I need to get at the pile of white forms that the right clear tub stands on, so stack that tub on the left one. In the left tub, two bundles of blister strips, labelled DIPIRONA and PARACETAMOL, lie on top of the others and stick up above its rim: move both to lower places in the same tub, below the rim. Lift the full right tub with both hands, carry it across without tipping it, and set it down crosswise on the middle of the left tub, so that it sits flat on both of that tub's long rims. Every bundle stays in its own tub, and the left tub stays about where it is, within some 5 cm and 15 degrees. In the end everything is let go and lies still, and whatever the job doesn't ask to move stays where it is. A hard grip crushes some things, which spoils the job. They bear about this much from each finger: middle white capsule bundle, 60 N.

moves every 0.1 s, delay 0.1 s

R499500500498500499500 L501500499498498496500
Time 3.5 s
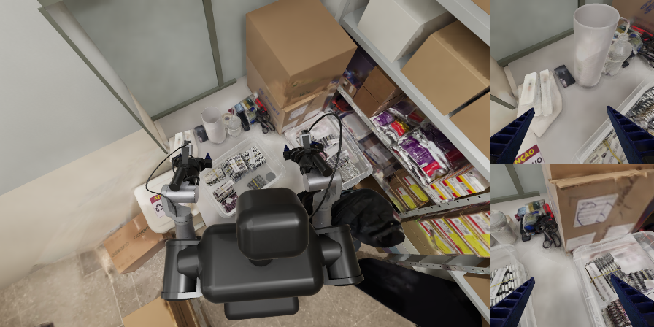C571 R553757363482557580597498523104e572753259 L441758351503558581600503495104e440754245

R497500499497499499500 L502501499496496493500
R493500499494499498500e518493522 L503500498493491487500e489496517
R492502498490498497500e523489532 L504501497490487481500e486494523
R488500498487496494500 L504500497488486480500
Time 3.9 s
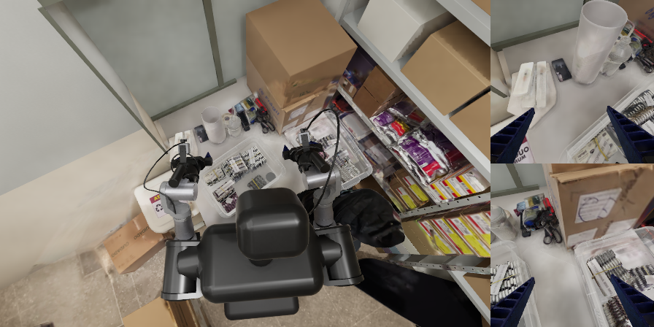C571 R552757362483565574597497525104e575750266 L442759349505566575598484508104e440753251

R485500497485497494500 L504500496487484479500
R478499496486497495481e507477547 L505499496487483480500
R476500495487497495481e541458551 L506500496487482481500e477487522
R473500493489497494488 L509500494488481481460e445481509
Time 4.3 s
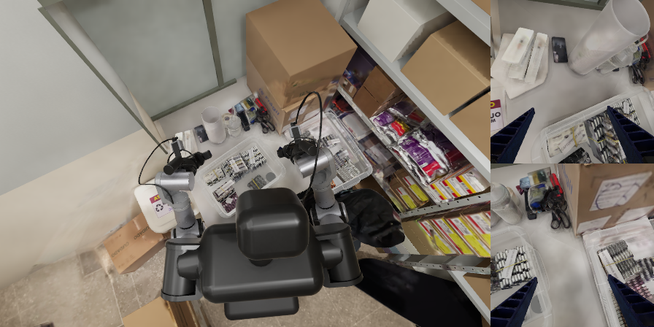C571 R542757359485581557596497529086e581739286 L445759347510578562581458541097e435748261

R471501493490497494500 L511503488487481483460
R464501490491496496500 L516503485488481485467
R465500491492497496500 L518502484488480485486e467480505
R463500491492497496500e483468531 L520502483489479486495e470479505
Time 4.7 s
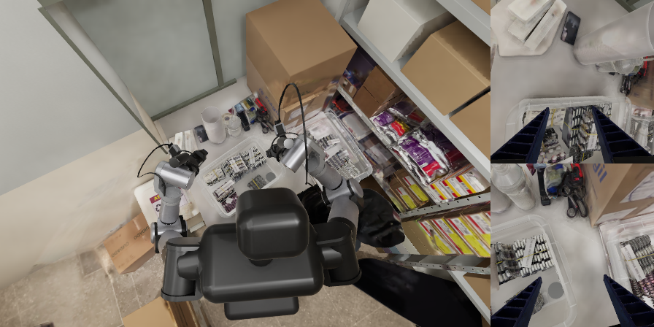C571 R529758356487588546594497533085e584726300 L450760342512585551556451567058e421742264

R463500491492497496500 L519501483489479487500
R463500492493497496500 L521501482489479487500
R462502490492497497500 L520500483489478487500e485483509
R463503491492498497500 L520501483489478488500e486483510
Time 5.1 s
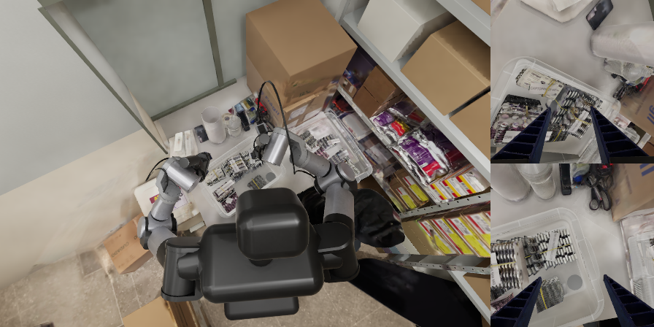C571 R514758352489593535593497537085e574716309 L458760334515590541519457588057e414736267

R464505490492498497500e467480512 L519502483489478489500
R464508490492498497500e467480510 L520505482488477490500
R464509492493498497500 L521508482487477490500e498492509
R464510491493498497500 L520510482488477491500e499493508
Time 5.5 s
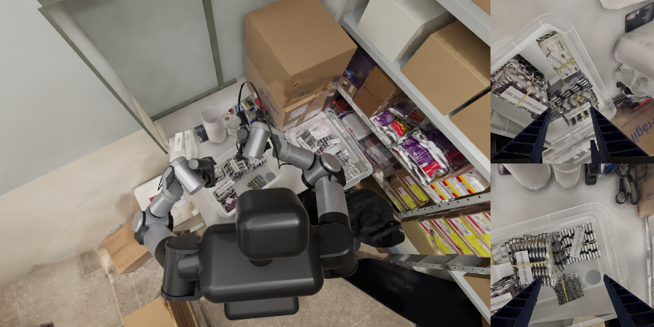C571 R499761348491597524591498540085e560710313 L466762327517594529480474594057e412732270

R464511490492497498500 L520512483488476492500
R470510492493498498500e470481501 L520512482487477493500
R476508494495499498500e475479501 L520512483487477494500e505498508
R485504499498499498500 L514509488491483496500
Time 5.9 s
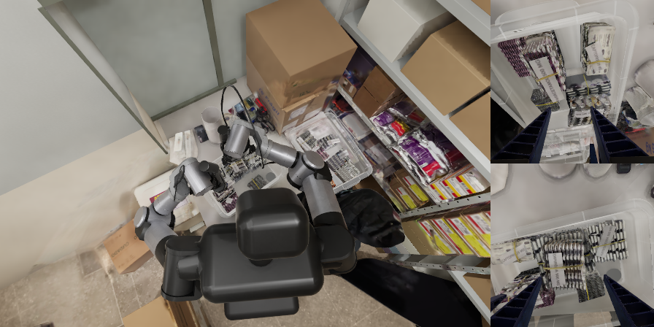C571 R486765344493599515590500543085e547705313 L474766320518597518445495583057e413732273

R489504498498499499500 L509506492494490498500
R495502499 L504503496497495499500e497496502
Re499493502 L501502499e494494501
Re501493502
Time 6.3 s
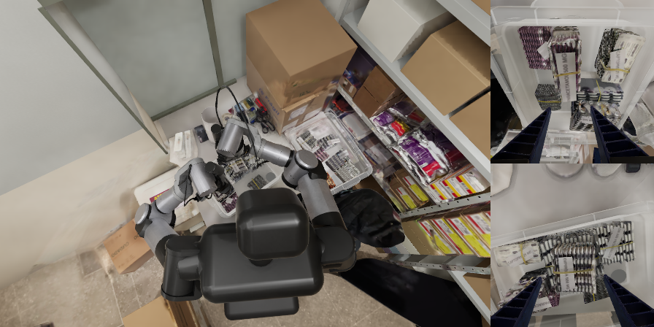C571 R483766343493599512590501544085e543703313 L476768318519597515437500578057e414731274

R501499502
hold
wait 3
R501508500 L501508499
R501516499 L502516498
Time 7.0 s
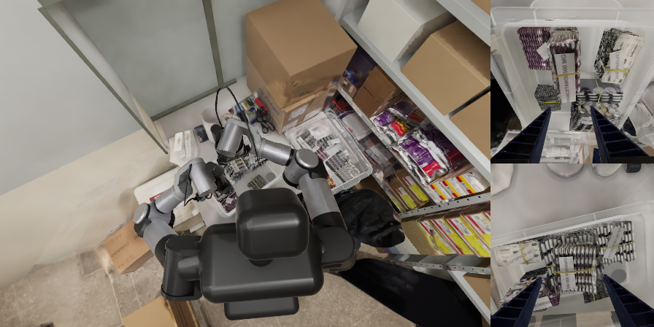C571 R483766344493599513590500544085e544702313 L477769318519597515438500578057e413730274

R502524498 L501524496e490497491
R501527498e502503500 L502527496500499500500e488495492
R501521499e502498501 L499521498
R503512502 L499514498
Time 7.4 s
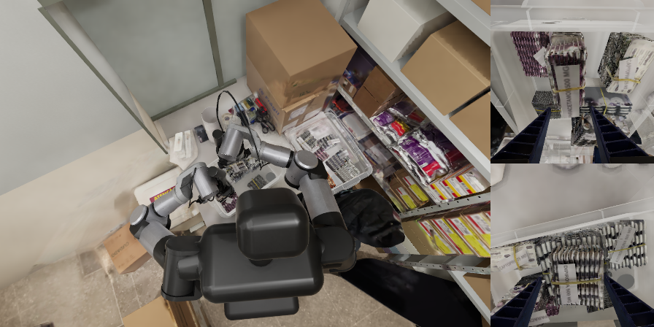C571 R483776343493599513590500544085e544704313 L477778317519597515437500578057e410730271

R501505501500499500460 L499506500500500500462e495495500
R501503500500499500460 L499502499500500500462e495494502
R500501500500500500473 L500500500500500500475
R501501500500500499486 L500500500500500500484
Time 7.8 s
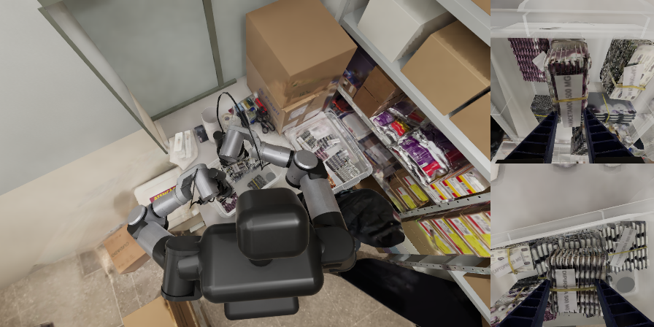C571 R483777343493599513589500545059e545704313 L477780317519597515437500578036e409729271

R501501500500500499487 L500500500500500500484
R501501500500500500487 L500500500500500500484
R501496500 L500495500
R500491500 L500491500
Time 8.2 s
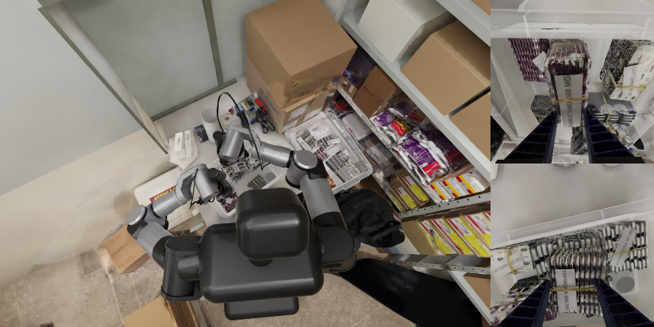C571 R484777343494599513589500545059e545703313 L477779317519597515437500578036e408728271

R499488500 L500488502
R498487500e500485504 L500487502e492482511
R499492500e500488503 L500491501e492483509
R500496502 L500497501
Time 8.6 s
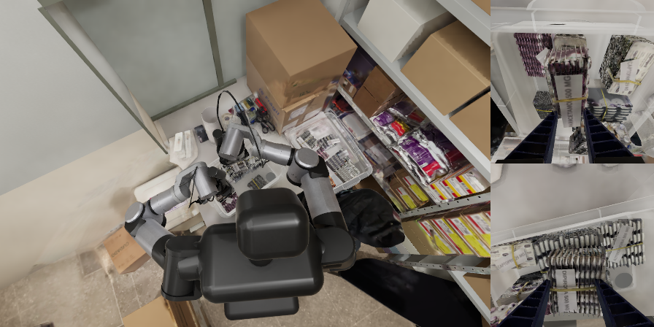C571 R484773343494599512590500545059e545701314 L477775317519597516437500577036e407725273

hold
hold
hold
R503500498499505500490 L503500499
R506500497499509500490 L505500497
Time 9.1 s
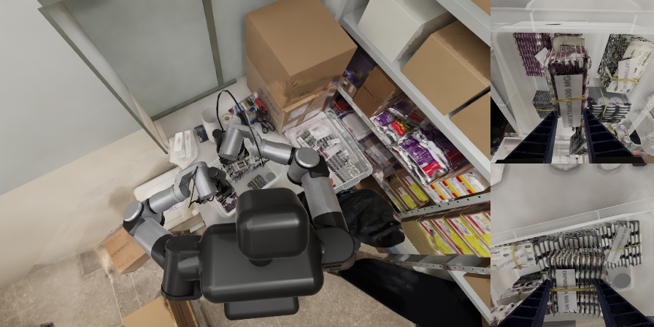C571 R484772343494599513591500542059e546700315 L477775317519597515437500577036e407724275

R513500493499518500490 L509500495
R518500490498525500490 L512500493e501493509
R521500488498528500490 L516500491500502500490e503492512
R521499488499529500490e520498504 L518501490500503501490
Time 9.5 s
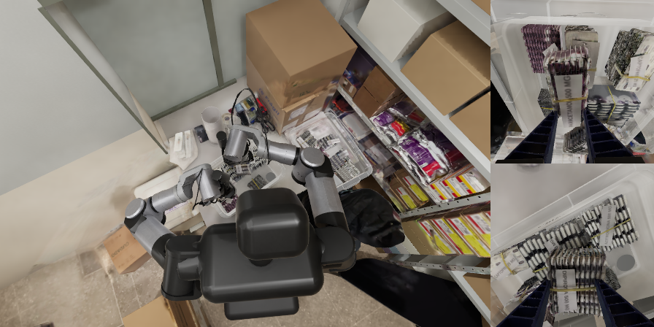C571 R491773340499599512600500509059e552701315 L482775314519597515437500578036e409724277

R521500487500529499490e520496504 L518504490
R522500489500529499490 L516507491
R522500487500529500490 L511511493500501500490e502499504
R522500487500529500490 L507513495e499497502
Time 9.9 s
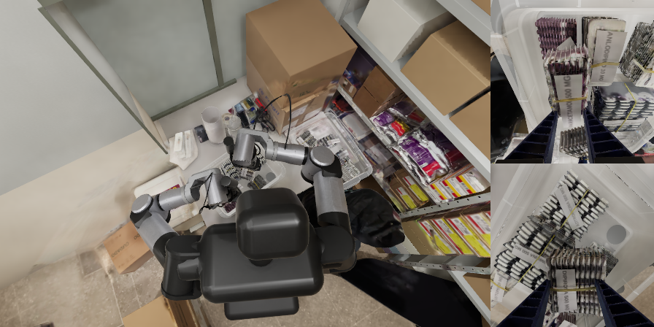C571 R500773335505599511593500464058e560701316 L489778311520597514439501579036e412725279

R520500487501528499490 L501516499
R520501488501528499490e518493501 L500518500
R516509491501521500490e515493501 L499518499
R512516495502514499490 L499516499
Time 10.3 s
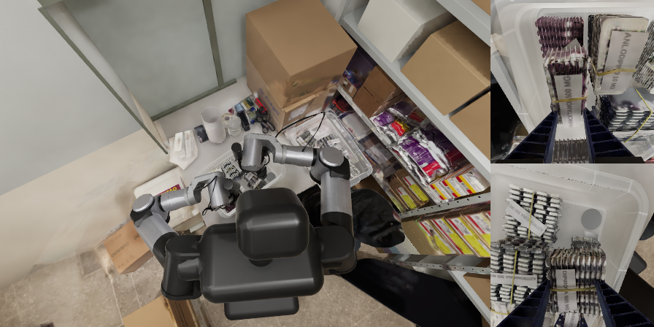C571 R508774330509599510573500431058e566703316 L489784310519597515439500579036e412726278

R505525496501507500490 L500513500
R501530498 L500511500
R500527498 L499508500
R500522499 L499507500
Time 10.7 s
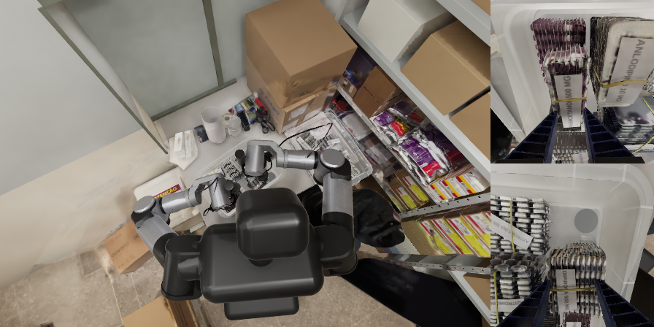C571 R510785329510599510568500427058e568706315 L489789310519597515439500579036e412727277

R499513500e497501500 L499505500
R500508499e498498501 L499503500
R500502501500500500514 L500502500500501500514
R500501501500500500508 L500501501500500500508
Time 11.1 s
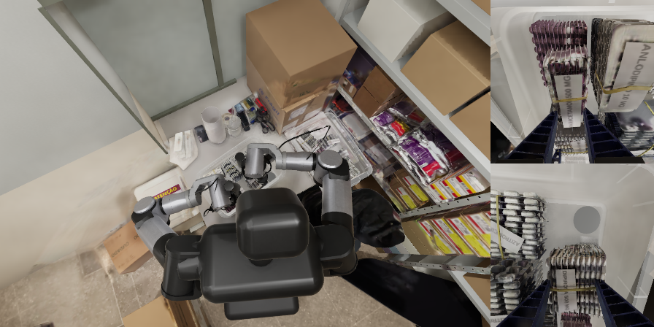C571 R510789329510599510568500427061e568707314 L489790310519597515439500579038e412728276

R499500501500500500505
hold
hold
hold
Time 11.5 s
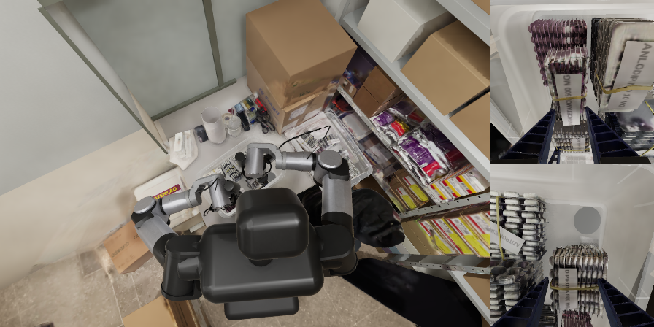C571 R509789329510599510568500427066e568707315 L489790310519597514439500579044e412727277

R500497500 L499498500
R500495500 L499495500
R500488501 L500488500
R500482501 L501482501
R500471502 L502471502501501499500
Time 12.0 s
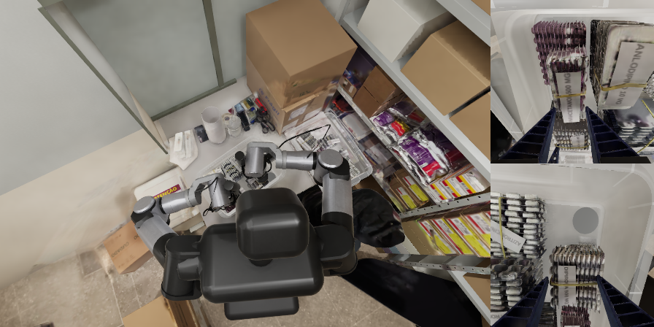C571 R510785329510599509569500427066e569704315 L489786310519597514439501579044e412726278

R501463502501499500500 L502463502
R513463510502494501500 L511462505505507498500
R525468515503489502500 L519465508507513497500
R543481523504484502500e547478494 L530477509510520495500
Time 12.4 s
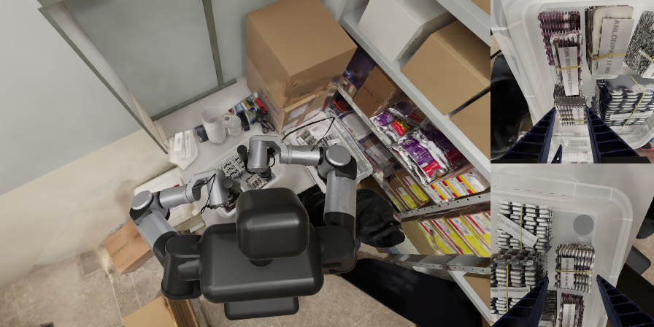C571 R516771332509599512574501433066e576697315 L492773311522596516446498584044e413722283

R551491527505479502500e555482487 L537487513513524493500
R558496529506479500500 L539494511514525494500
R557497528506479501500 L538495513515524495500
R557496529507479501500 L539495512516524495500
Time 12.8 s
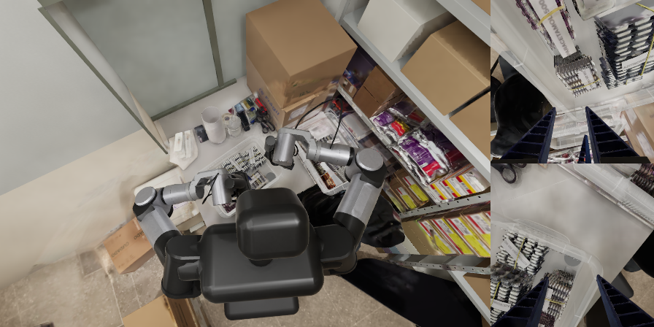C571 R538768344502598521592507461066e596690308 L508768316539589524479483596044e416722286

R558497530507479500500 L538495512517523496500
R557496529507479499500e537494470 L538495511518523497500
R558496530507481499500e532496470 L538495512519522497500e514509503
R558497531508481498500 L538495512520521497500e515511502
